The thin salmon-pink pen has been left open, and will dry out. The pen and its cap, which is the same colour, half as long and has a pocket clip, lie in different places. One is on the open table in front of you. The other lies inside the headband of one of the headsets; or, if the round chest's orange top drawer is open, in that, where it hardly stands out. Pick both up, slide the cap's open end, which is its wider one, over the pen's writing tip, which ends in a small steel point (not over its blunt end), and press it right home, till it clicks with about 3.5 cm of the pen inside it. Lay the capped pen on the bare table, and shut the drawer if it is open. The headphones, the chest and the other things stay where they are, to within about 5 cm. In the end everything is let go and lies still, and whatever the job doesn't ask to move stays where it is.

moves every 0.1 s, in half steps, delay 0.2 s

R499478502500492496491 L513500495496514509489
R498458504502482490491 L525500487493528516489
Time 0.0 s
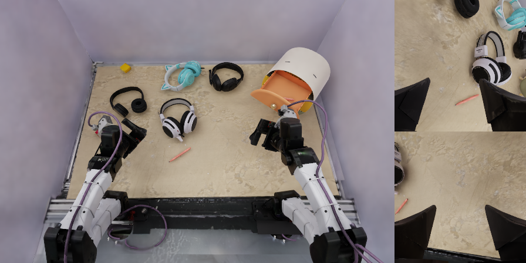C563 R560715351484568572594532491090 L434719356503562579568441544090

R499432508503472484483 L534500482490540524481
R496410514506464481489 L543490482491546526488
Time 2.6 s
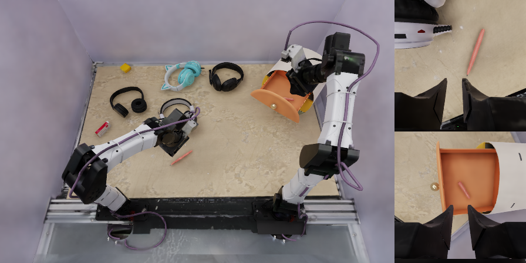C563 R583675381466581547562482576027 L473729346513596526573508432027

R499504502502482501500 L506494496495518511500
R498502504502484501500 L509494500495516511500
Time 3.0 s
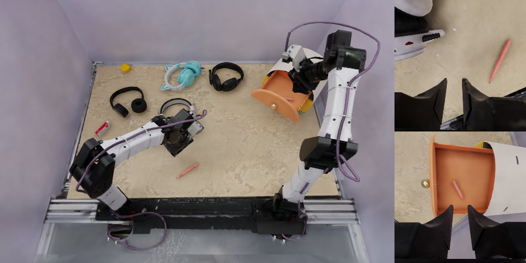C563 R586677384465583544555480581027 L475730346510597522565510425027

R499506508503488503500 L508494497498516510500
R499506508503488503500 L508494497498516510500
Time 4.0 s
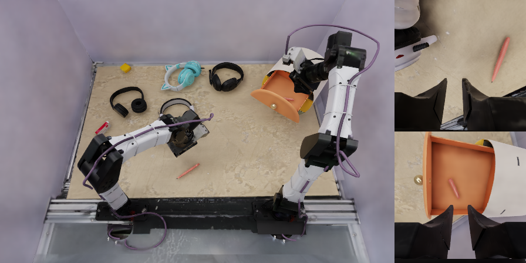C563 R587679385464583542550479584027 L477731346507598519557512419027

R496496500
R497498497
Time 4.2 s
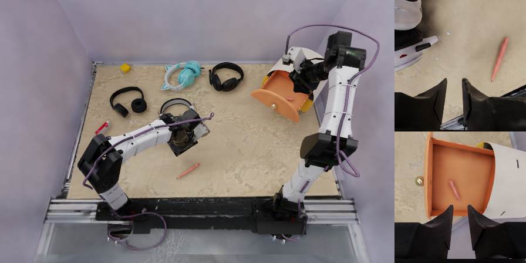C563 R587679386462582542549479585027 L477730346507598519557512419027

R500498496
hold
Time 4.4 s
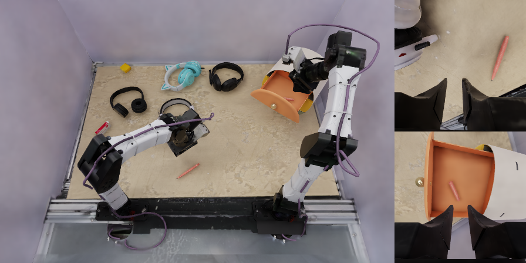C563 R586679386462582542549479585027 L477730345506598519557512418027

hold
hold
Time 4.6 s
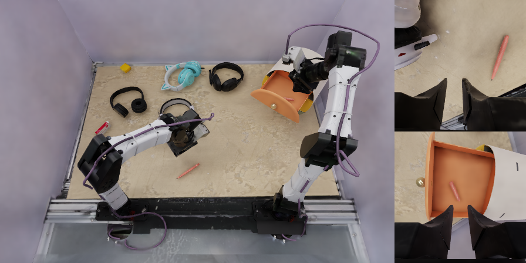C563 R586679386461582542549479585027 L477730345506598519556512418027

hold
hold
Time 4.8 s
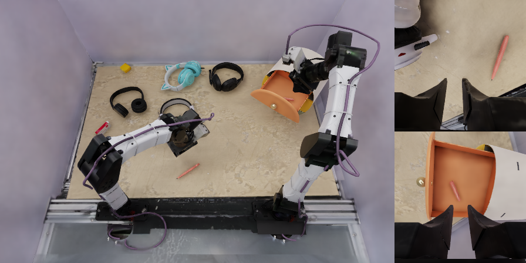C563 R586679385461582542549480585027 L477730345506598519556512418027

R496520505497490503500 L518510479496500498500
R491540511493480506500 L536518459493500495500
R490556513492472508500 L551528437490498493500
R490564513492470509500 L555534428487496490500
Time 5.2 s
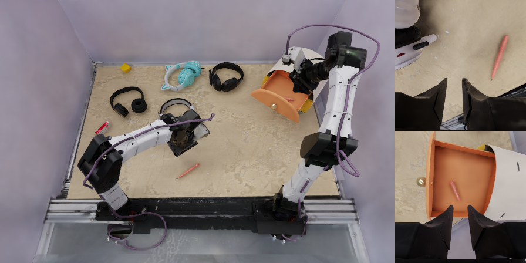C563 R586679386461582541547480586027 L478730344506598518556512418027

R490558509494472508500 L550538430487492490500
R489556500494478508500 L539546441485490489500
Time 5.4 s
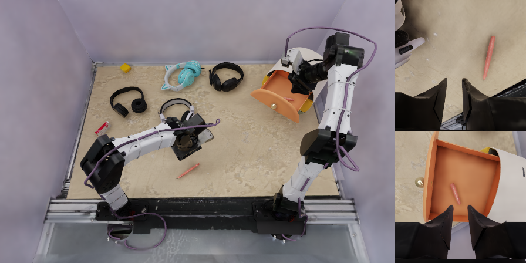C563 R586683387457582537542482589027 L482731340507598517554511416027

R488556497490482507500 L532546453487490490500
R492554499489486506500 L527546464489490491500
